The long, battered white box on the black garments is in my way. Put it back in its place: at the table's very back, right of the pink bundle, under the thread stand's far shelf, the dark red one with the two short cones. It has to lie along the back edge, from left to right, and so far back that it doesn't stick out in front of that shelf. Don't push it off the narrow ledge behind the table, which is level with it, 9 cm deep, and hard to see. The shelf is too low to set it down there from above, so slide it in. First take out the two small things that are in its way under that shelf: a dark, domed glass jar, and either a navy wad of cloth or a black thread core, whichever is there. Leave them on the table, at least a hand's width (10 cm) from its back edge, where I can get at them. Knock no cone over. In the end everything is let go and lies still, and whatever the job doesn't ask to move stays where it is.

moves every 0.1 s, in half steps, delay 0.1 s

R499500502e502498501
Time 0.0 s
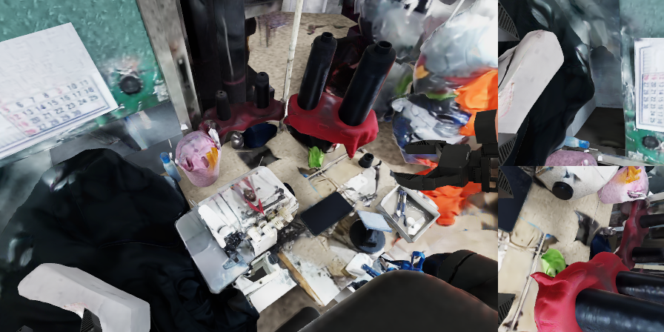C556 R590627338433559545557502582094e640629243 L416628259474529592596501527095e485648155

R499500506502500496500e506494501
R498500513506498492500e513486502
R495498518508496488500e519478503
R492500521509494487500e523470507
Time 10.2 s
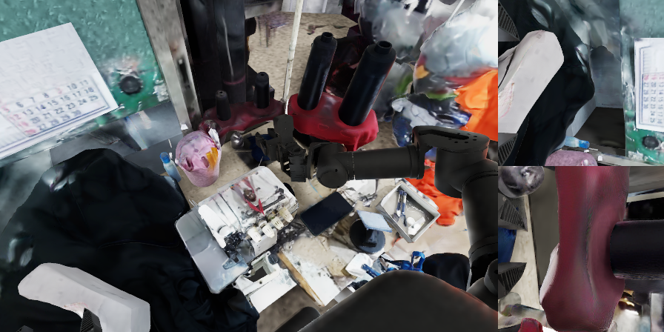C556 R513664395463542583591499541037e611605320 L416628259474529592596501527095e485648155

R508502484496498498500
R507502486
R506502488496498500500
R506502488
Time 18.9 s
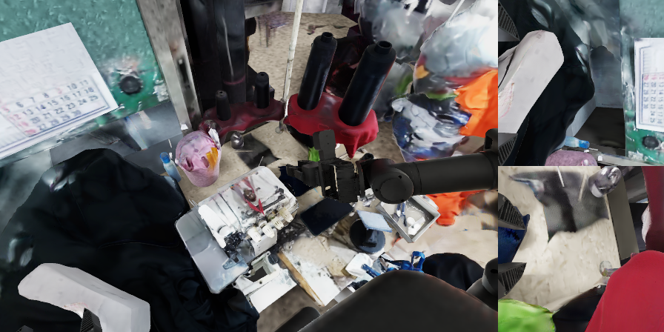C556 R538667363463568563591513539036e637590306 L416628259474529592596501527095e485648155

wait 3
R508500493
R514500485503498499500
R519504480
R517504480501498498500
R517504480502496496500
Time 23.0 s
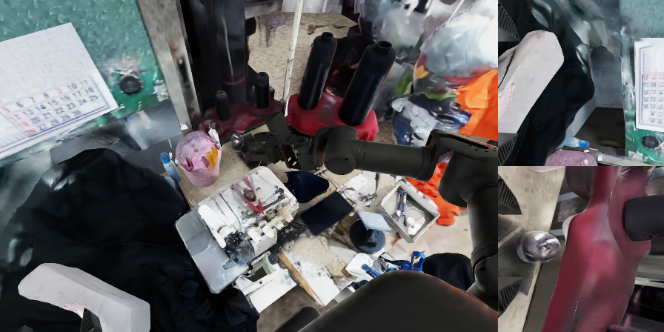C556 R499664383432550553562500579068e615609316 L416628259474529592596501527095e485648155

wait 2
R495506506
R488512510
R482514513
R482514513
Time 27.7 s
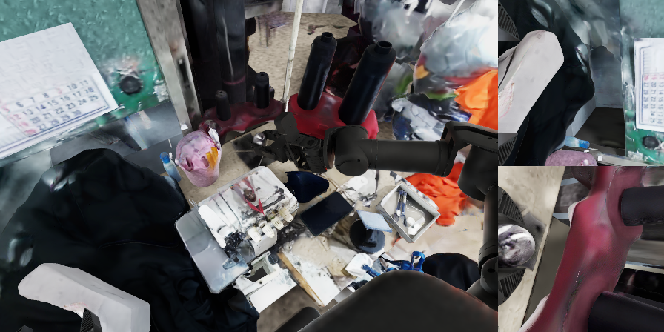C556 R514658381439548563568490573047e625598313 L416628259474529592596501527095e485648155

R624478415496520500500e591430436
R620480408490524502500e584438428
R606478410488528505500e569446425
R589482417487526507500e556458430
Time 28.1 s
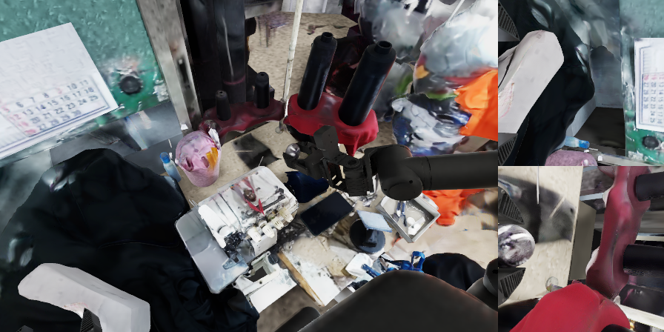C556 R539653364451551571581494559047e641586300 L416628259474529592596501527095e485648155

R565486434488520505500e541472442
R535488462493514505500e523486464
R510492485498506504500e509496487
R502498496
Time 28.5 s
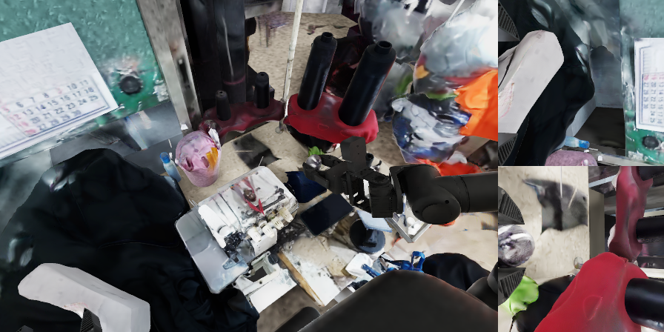C556 R548652355457553573586500550047e648581292 L416628259474529592596501527095e485648155

hold
hold
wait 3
R534518508500504500500e509494482
R614560518497512501500e526480448
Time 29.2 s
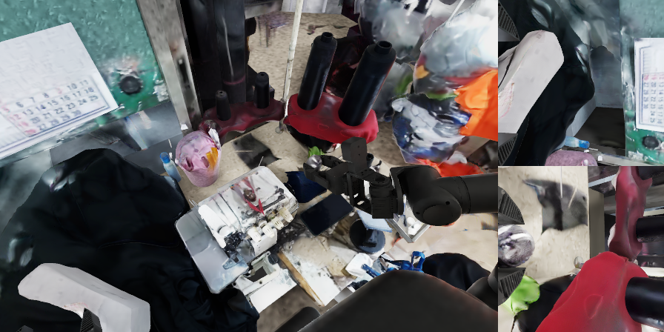C556 R549652356457552574587501550047e649580288 L416628259474529592596501527095e485648155

R685592511495516497500e536468420
R671582495495514493500e527472429
R585542491496508494500e512488468
R520510497
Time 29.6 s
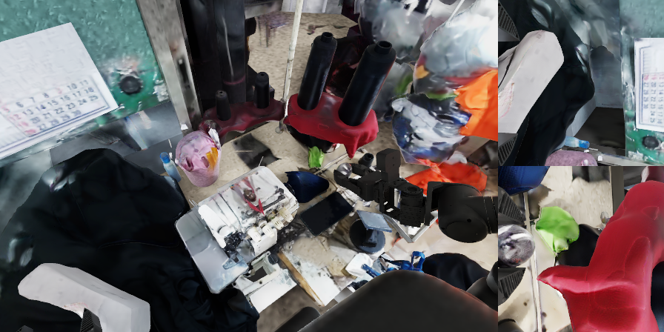C556 R577665357464555576590500543047e654576279 L416628259474529592596501527095e485648155

hold
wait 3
R498508499
R498516499
R503522499
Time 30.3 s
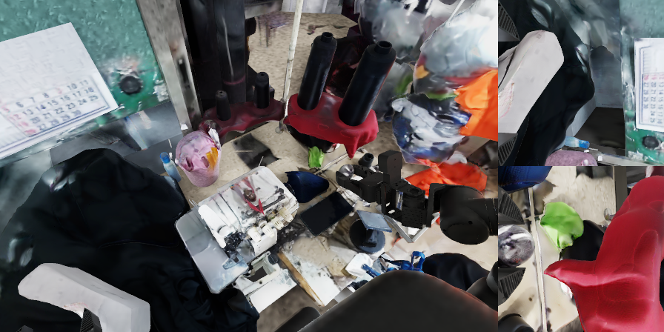C556 R577666356464555576590500543047e654576279 L416628259474529592596501527095e485648155

R504520500
R503516499
R503514499
R503510499500500500521
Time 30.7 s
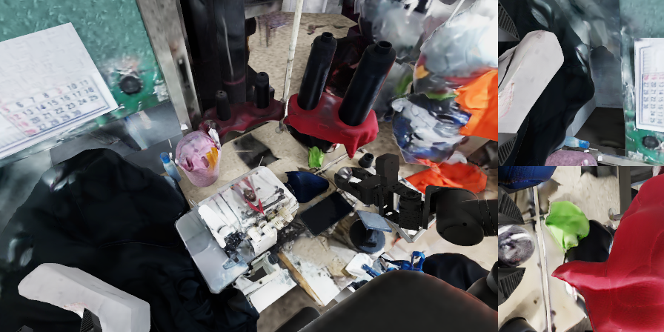C556 R577669356464555576590500543047e653578281 L416628259474529592596501527095e485648155

R504506500500500500521
R504504500500500500517
R503504499498500499507
R503506499
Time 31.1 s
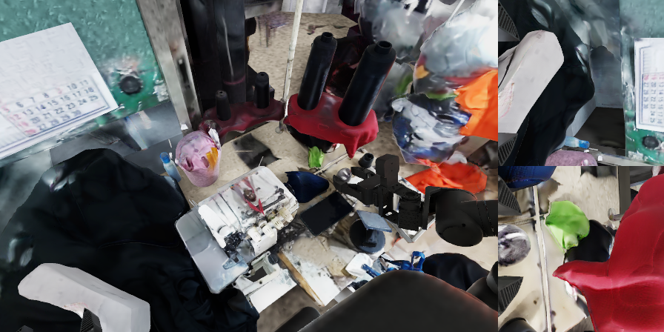C556 R577669357464554576590500543067e653578281 L416628259474529592596501527095e485648155

R503504499
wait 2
R503490495
R505480491
R501478494
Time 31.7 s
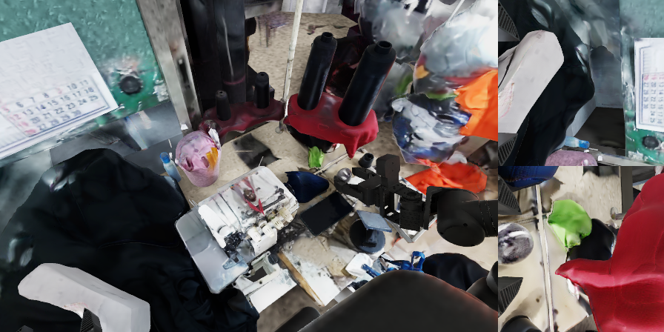C556 R578668356464555575590500543067e653577279 L416628259474529592596501527095e485648155

R501478494
R502474492
R501480494
R500478491
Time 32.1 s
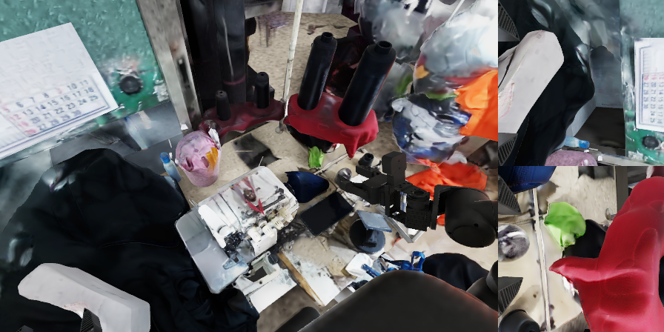C556 R579664355464555576590500543067e655574275 L416628259474529592596501527095e485648155

R501476489
R501478494
R499478493
R501474489
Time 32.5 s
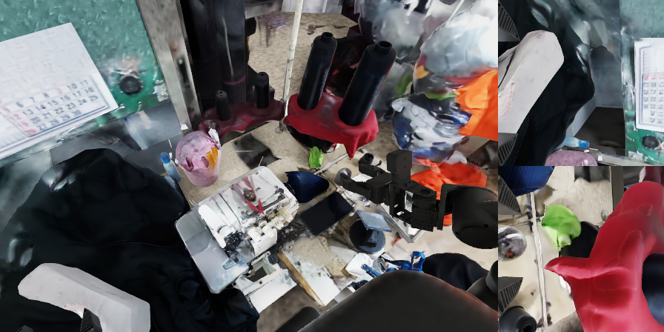C556 R579659353464555575590500543067e655571271 L416628259474529592596501527095e485648155

R498480490500498500500
R496480491496494498500
R495476488495492497500
R496472491499494497500
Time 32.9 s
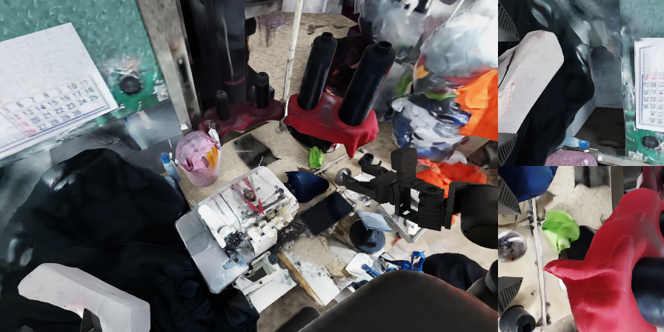C556 R579655351462557573589500546067e656567267 L416628259474529592596501527095e485648155

R492474489497492496508
R488476487493488496508
R488470489493488496507
R491474491496490496500
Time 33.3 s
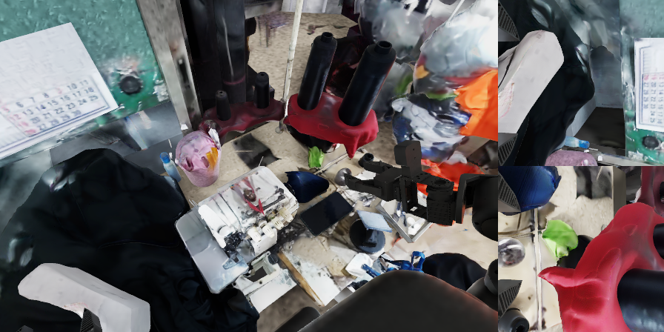C556 R578651348459561567586500552075e655563263 L416628259474529592596501527095e485648155

R488476492496488496506
R485476490494486495505
R484472492495484493500
R484472492494484495500
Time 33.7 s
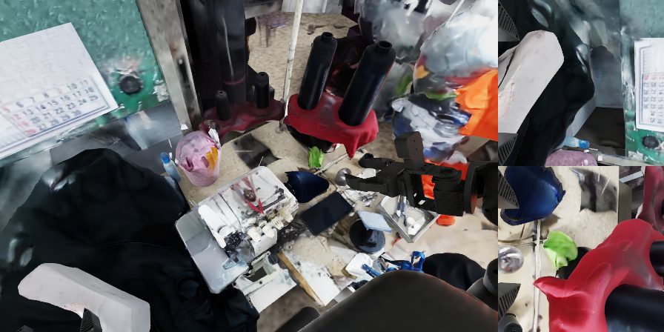C556 R575646346455566560580500560080e654559260 L416628259474529592596501527095e485648155

R482474495496484496500
R482474500496484494500
R481476502496484494500
R481474502498484495500
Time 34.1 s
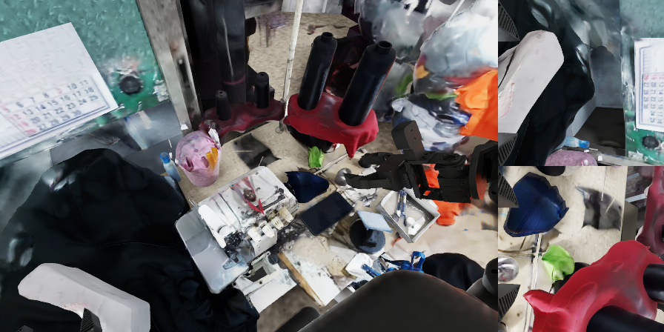C556 R571642345451570552573500569080e653556261 L416628259474529592596501527095e485648155

R481476502496484494500
R480476503496484494500
R478476504498484495500
R480476503498484495500
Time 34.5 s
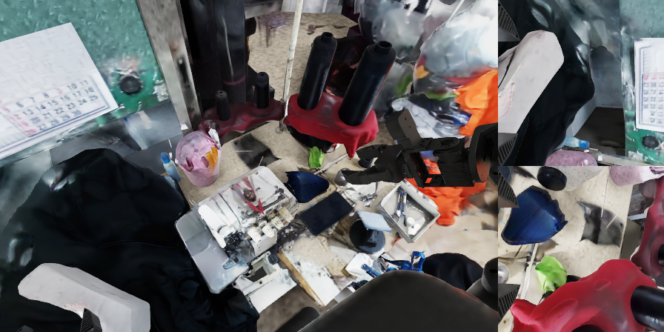C556 R567637345448574544564499577080e653555264 L416628259474529592596501527095e485648155

R487484503500490496500
R487484503500490496500
R483484498496486496500
R480476503496484496500
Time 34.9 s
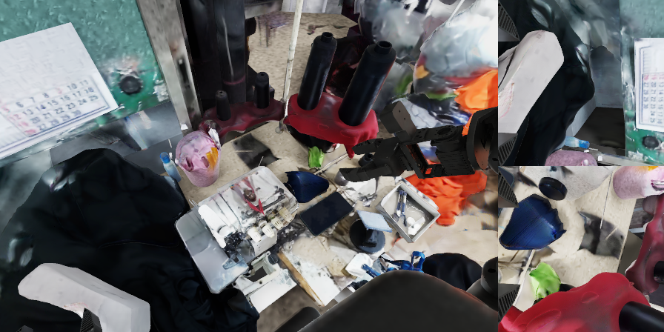C556 R564634344447576537556499583080e652554268 L416628259474529592596501527095e485648155

R480476503498484495500
R487484504500490496500
R487486503499490497505
R484482501497486496505
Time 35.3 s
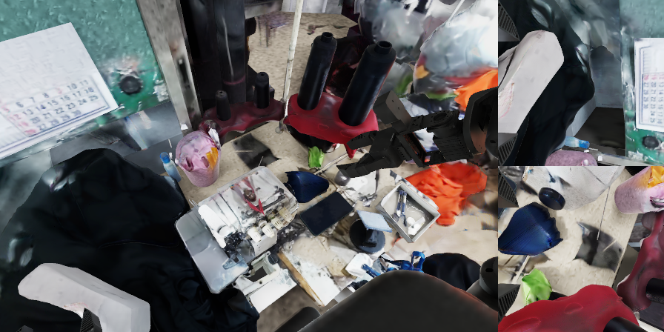C556 R561631344446579530549500587080e651555273 L416628259474529592596501527095e485648155

R480476503498484495505
R482478504498486495500
R482480504498488495500
R483480503498486495500
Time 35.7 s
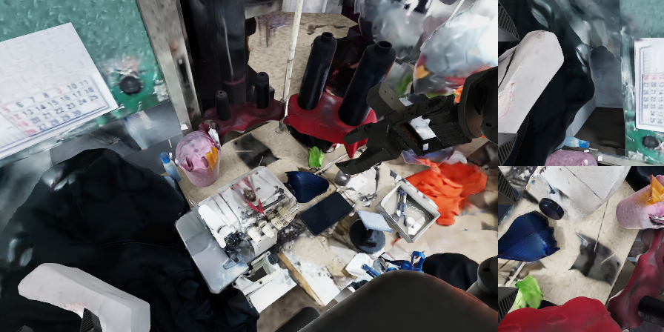C556 R557627344447581523539500592085e650556278 L416628259474529592596501527095e485648155

R489486504499492497500
R496494503
hold
hold
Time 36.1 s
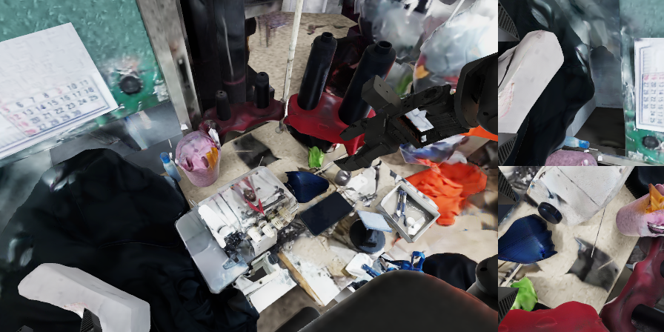C556 R556626345447582520536500593085e649557281 L416628259474529592596501527095e485648155

R496498503501498503500e502504501
R485496504498496508500e503514508
R470492507495496515500e503530517
R453484512493492523500e502544528
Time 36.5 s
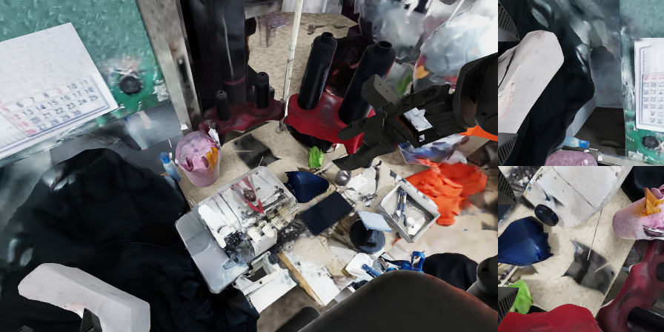C556 R553625345442579518534504594085e649561283 L416628259474529592596501527095e485648155

R436478515492488529500e497554537
R423474515491484531500e489562548
R410470510490480533500e479564559
R399464505490474533500e466562568
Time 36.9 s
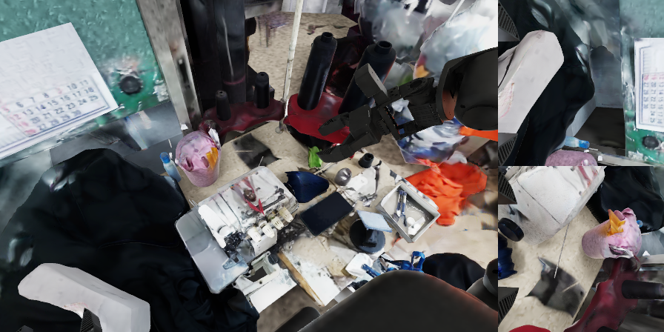C556 R537620347424565504520517597085e646571293 L416628259474529592596501527095e485648155

R390462496491468531500e450554576
R383460488495462529500e436540582
R383460479498456521500e419522585
R385462471503454513500e406500585
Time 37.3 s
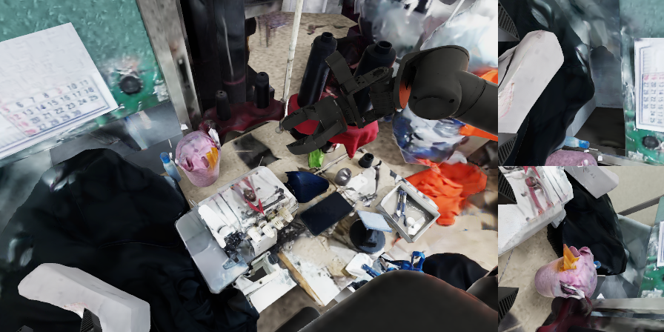C556 R513612343415548478488523597085e633579309 L416628259474529592596501527095e485648155

R390464465509452505500e396476577
R403470462513452496500e389454565
R419476466520454488500e387434550
R437478475527456482500e390416532
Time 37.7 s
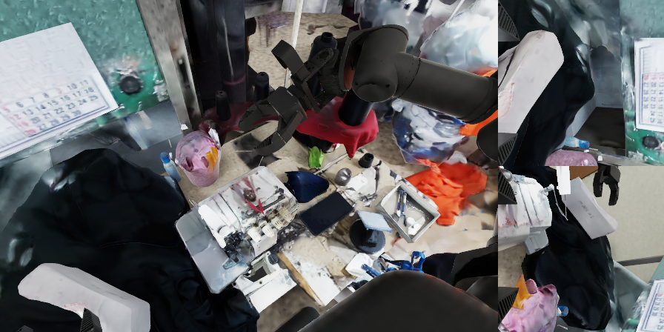C556 R493606334429553453454516588085e612572322 L416628259474529592596501527095e485648155

R456480489532460476500e393402513
R474478507538466470500e400394494
R493470523542472465500e409392476
R508458538542480465500e421394462
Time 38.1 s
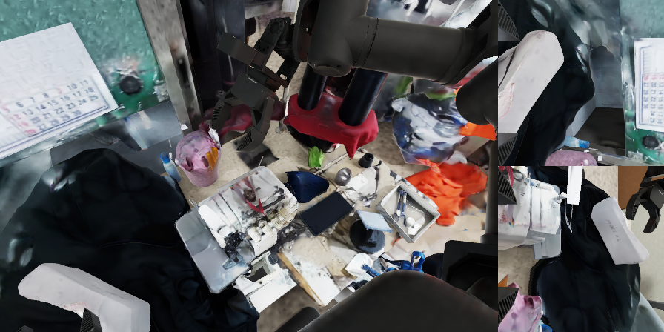C556 R487602333456577453434508575085e591553322 L416628259474529592596501527095e485648155

R519448547544486466500e433400451
R528440555543492468500e445410445
R533432550539496471500e455424443
R535430547536500473500e464436446
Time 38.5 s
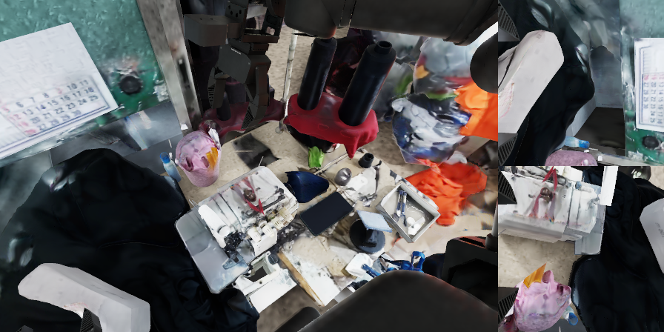C556 R492591342480595476429503571085e579535313 L416628259474529592596501527095e485648155

R530436538529502479500e472450452
R524448528521504486500e482466464
R515468519513502493500e493480479
R507486508505500498500e498492490
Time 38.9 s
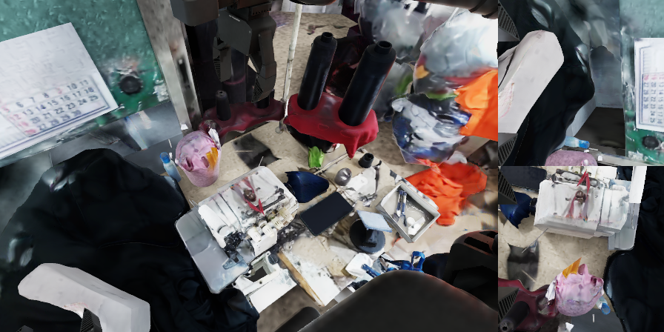C556 R497581348491599491430500572085e574527306 L416628259474529592596501527095e485648155

R504496502
hold
hold
hold
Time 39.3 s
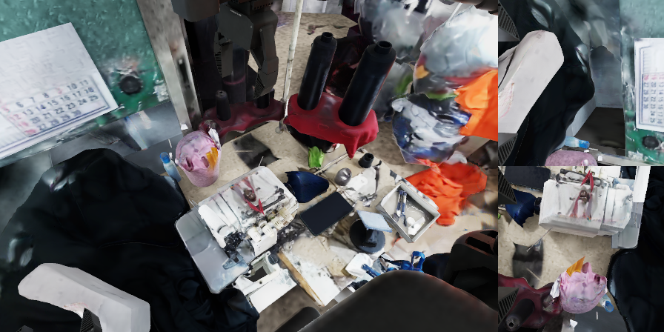C556 R497581348491599492430500572085e574526305 L416628259474529592596501527095e485648155

hold
L500498500499502502500e496498496
L499490497495506509500e485492486
L497482492490512520500e468480470
L500474491485518530500e452468458
L505468494478526538500e438456451
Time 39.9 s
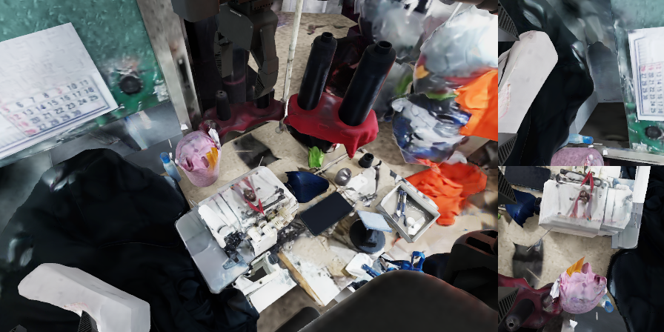C556 R497581348491599492430500572085e574526305 L416624258477531592597515519095e478644150

L515466496473534545500e423444448
L525466499468540549500e414430448
L537474503464546554500e407418453
L546482503458552557500e402406464
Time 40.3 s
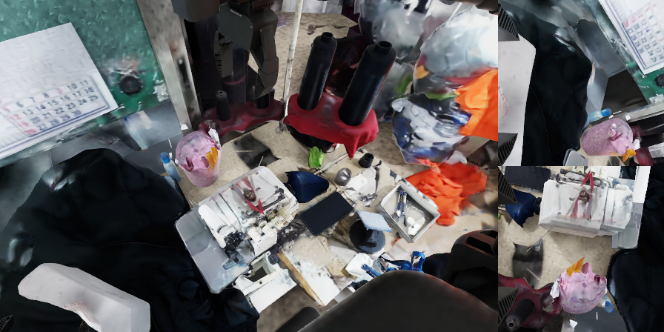C556 R497581348491599492430500572085e574526305 L422617258491546588586548484095e462630141

L554494500453556557500e397398477
L557504498451558558500e398392493
L555514492446558558500e401390510
L550518485446558558500e405392528
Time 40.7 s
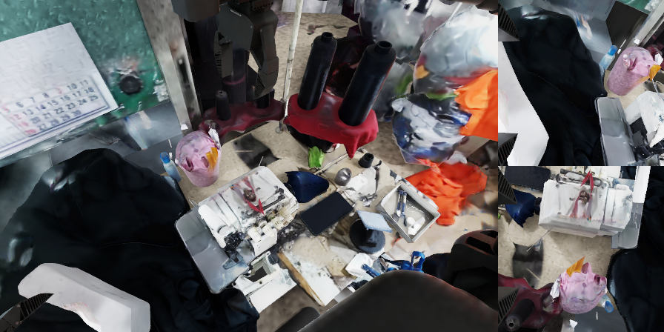C556 R497581348491599492430500572085e574526305 L433618257499573568544561434095e442610139

L541518481448558559500e417398541
L531516480451554556500e426406552
L521512481456548552500e435416561
L513506484460542547500e448426563
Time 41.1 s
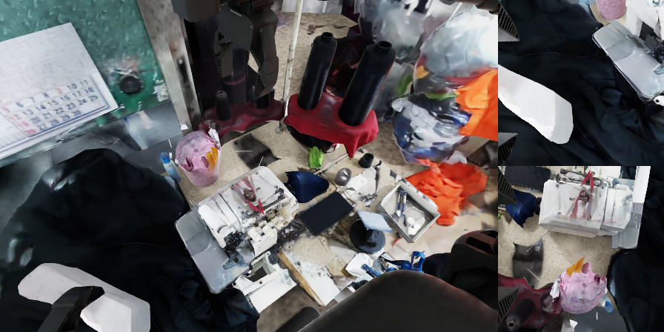C556 R497581348491599492430500572085e574526305 L440621252486591540491539408095e426591148

L505500489468536542500e458440562
L503498495476528535500e468456554
L502498496483520525500e479470541
L503498499490514515500e488482523
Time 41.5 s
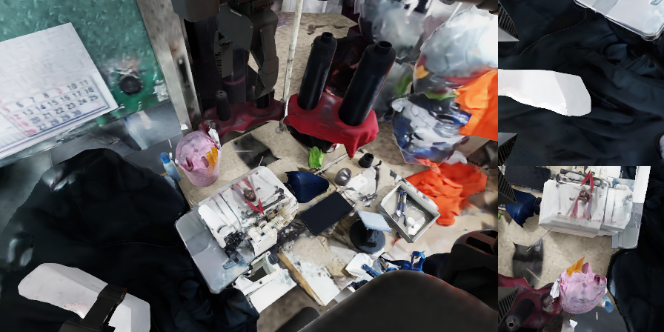C556 R497581348491599492430500572085e574526305 L441621251470591527464515408095e419581158

L502498501497506505500e495494509
hold
hold
hold
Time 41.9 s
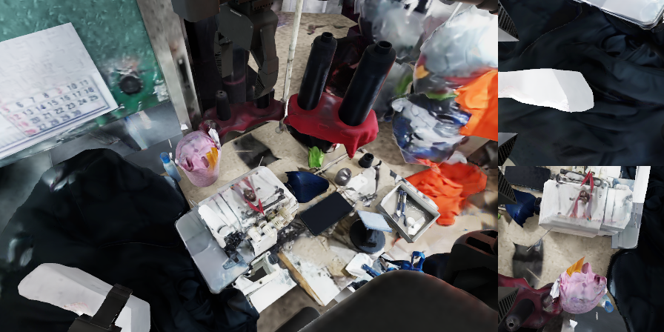C556 R497581348491599492430500572085e574526305 L441621251468591527462513409095e418580160

hold
L496518503
L490536506501500503500
L491554504499502502500
L491562504500502500500
L492556503500502500500
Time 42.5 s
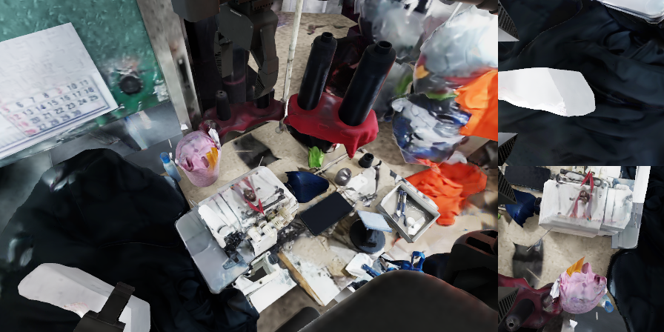C556 R497581348491599492430500572085e574526305 L438629253466590529461515409095e418582159

L493546501
L492536503
L491532504
L492530507
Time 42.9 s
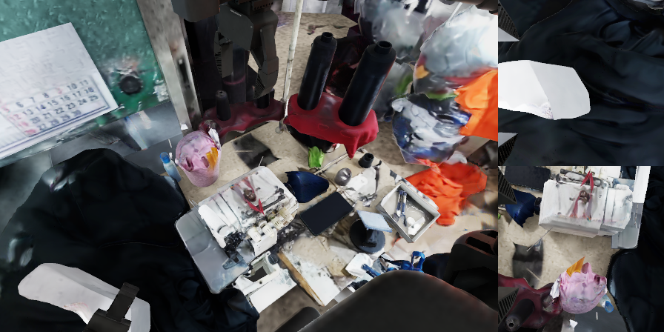C556 R497581348491599492430500572085e574526305 L436636254467590529460515410095e419584158

L492530507
L490530506
L491530504
L496518503500500500460
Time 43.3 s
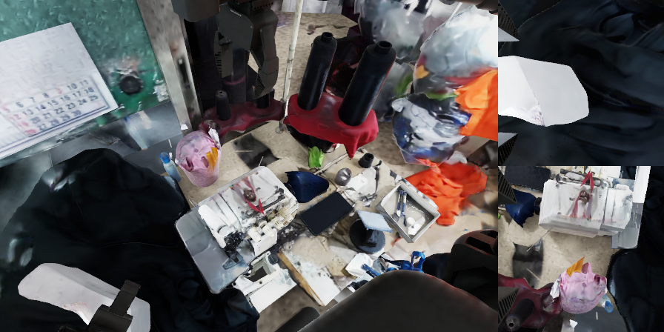C556 R497581348491599492430500572085e574526305 L434642256467590529460515410095e418584159

L500508500500500500460
L500502500500500500460
L501502498498500499460
L500502500498500499460
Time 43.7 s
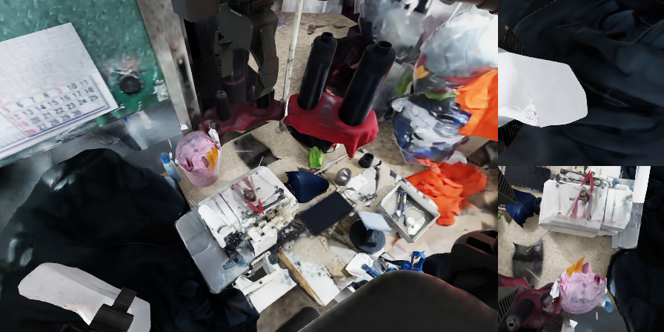C556 R497581348491599492430500572085e574526305 L434642256467590530460515410058e418584159

L500502500500500500460
L500502500500500500460
L500504500500500500460
L500504500500500500460
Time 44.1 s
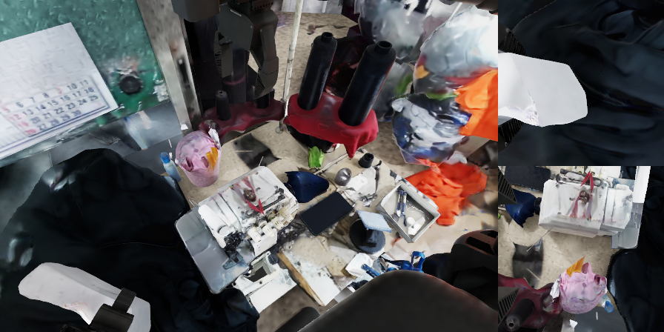C556 R497581348491599492430500572085e574526305 L434642256467590529460515410056e418584159

L500486500
L500470500
L493450510
L487436521
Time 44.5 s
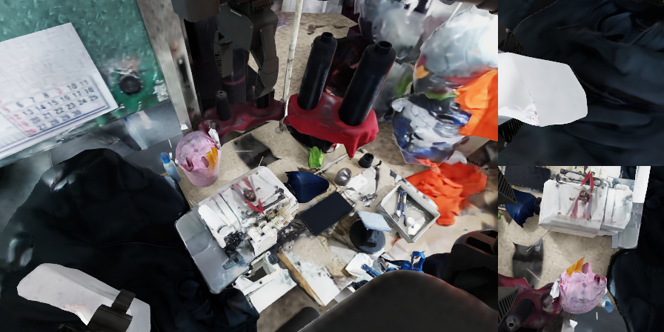C556 R497581348491599492430500572085e574526305 L435638255468591528460514409056e418583160

L485428526
L486426529
L485432526
L486440524
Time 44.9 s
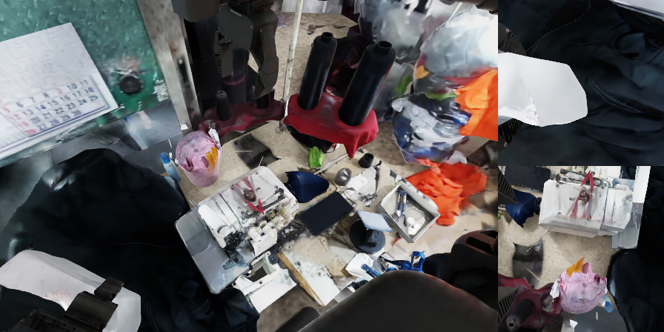C556 R497581348491599492430500572085e574526305 L433625260468590528460514410056e417579164

L491464513
L494482508
L498494504
L496494503
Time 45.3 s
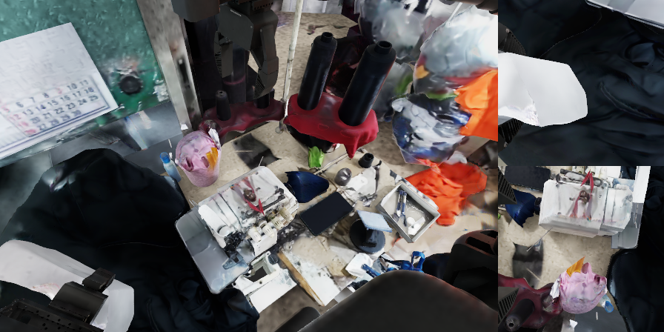C556 R497581348491599492430500572085e574526305 L432622261467590529460514410056e416577165

L496494503
L496496503
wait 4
L497496505501506503490
L495494509500514504490
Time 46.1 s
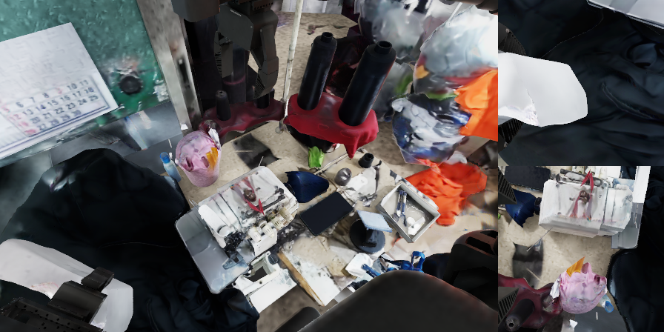C556 R497581348491599492430500572085e574526305 L432621262467590530458514410056e416577165

L490488515501522507490
L487486518503528508490
L484486519504532511490
L484484519504532511490
